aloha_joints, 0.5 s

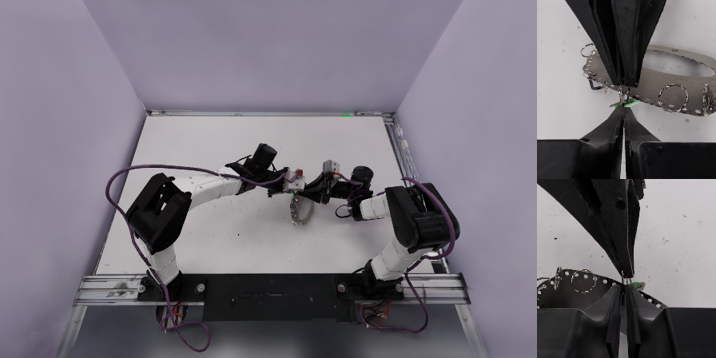R joints 7 98 27 60 -72 -8, 290 -107 111, 18 98 -6, 98 -18 -5, 2. L joints -42 107 70 -7 37 47, 297 -71 103, 2 -83 -56, -96 13 -24, 3. Camera -110 11 854, 52 -1 -86, -1 -100 0
[-0.732, 1.865, 1.219, -0.118, 0.644, 0.814, 0.03, 0.122, 1.717, 0.464, 1.052, -1.259, -0.142, 0.02]

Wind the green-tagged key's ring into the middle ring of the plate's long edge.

[-0.732, 1.868, 1.222, -0.124, 0.645, 0.814, 0.00, 0.118, 1.738, 0.473, 1.048, -1.266, -0.147, 0.00]
